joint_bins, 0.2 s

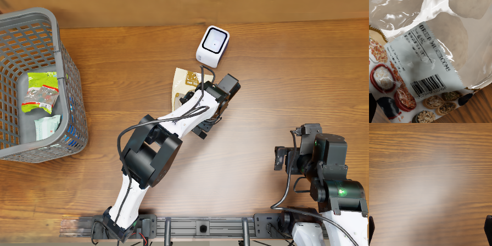R joints -4 41 35 -52 -3 -3, 206 -259 143, 56 1 -83, 1 -100 0, 99. L joints -40 127 95 -55 -8 -94, 346 -15 25, 12 6 -99, 80 -60 7, 101. Camera 33 34 904, 33 3 -95, -1 -100 -3

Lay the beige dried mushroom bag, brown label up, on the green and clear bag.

128 128 128 128 128 128 247 128 128 127 129 128 128 254
